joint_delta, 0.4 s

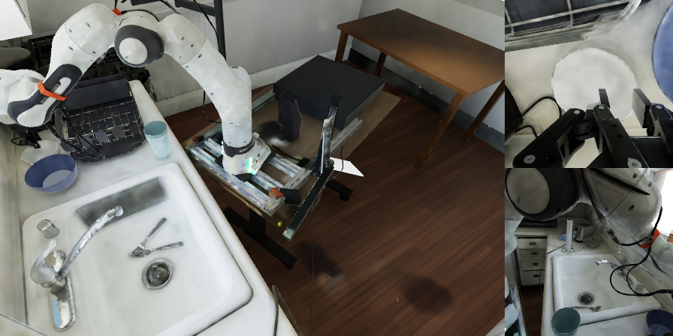R joints -47 38 6 -85 -23 129 6, 519 -544 119, -6 -28 -96, 55 79 -27, 30. Camera 596 597 864, -51 -44 -74, -66 75 0

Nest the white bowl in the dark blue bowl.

R488550510524555582579499
